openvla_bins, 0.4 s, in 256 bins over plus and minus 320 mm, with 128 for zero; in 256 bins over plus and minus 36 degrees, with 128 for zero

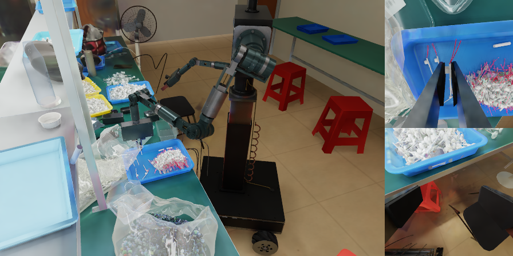R -207 -311 2051, -73 50 47, 15 -56 82, 80. L -270 100 1415, 0 82 57, 95 -18 26, 8. Base. Camera 954, 0 -83 -56

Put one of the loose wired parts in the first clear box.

128 128 128 128 128 128 255 128 124 125 128 128 128 5 128 128 128
